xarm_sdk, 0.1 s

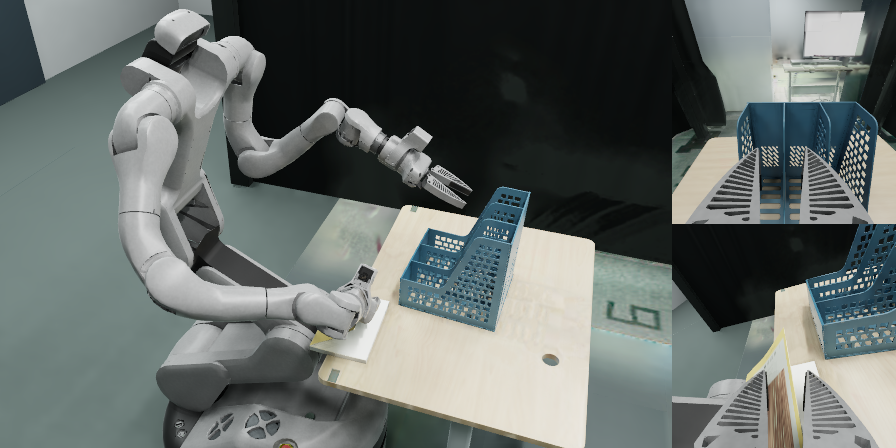R 269 15 81, -9 83 -55, 97 -6 -24, 50. L 450 260 270, 91 -5 -42, -6 -100 -1, 56. Base. Camera 612 -1161 1136, -28 78 -56, 94 34 0
right.set_servo_cartesian([269.1, 15.0, 81.2, -156.8, -52.9, 67.7])
right.set_gripper_position(351)
left.set_servo_cartesian([450.3, 259.8, 269.7, -179.3, -65.3, -4.2])
left.set_gripper_position(395)
base.move(0.0, 0.0, 0.0)

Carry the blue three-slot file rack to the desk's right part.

right.set_servo_cartesian([285.4, 15.4, 63.8, -155.7, -52.9, 66.0])
right.set_gripper_position(366)
left.set_servo_cartesian([450.4, 260.1, 269.6, -179.2, -65.3, -4.3])
left.set_gripper_position(393)
